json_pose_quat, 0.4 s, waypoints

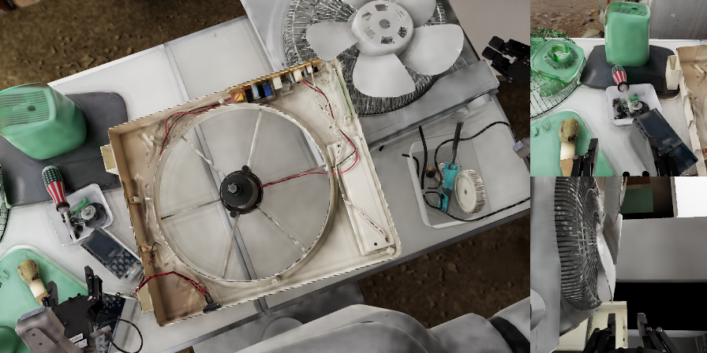R 391 -526 163, 85 53 -9, 10 1 100, 25. L 275 304 118, 88 3 -48, 4 -100 1, 57. Camera 151 -1 1017, 19 -7 -98, -36 -93 0
{"right": {"position": [0.391, -0.526, 0.163], "rotation": [0.316, 0.371, 0.638, 0.597], "gripper": 0.025}, "left": {"position": [0.275, 0.304, 0.118], "rotation": [0.005, -0.859, -0.020, -0.512], "gripper": 0.057}}

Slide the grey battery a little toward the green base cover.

{"right": {"gripper": 0.027}, "left": {"position": [0.310, 0.249, 0.107], "rotation": [0.099, -0.880, -0.218, -0.411]}}
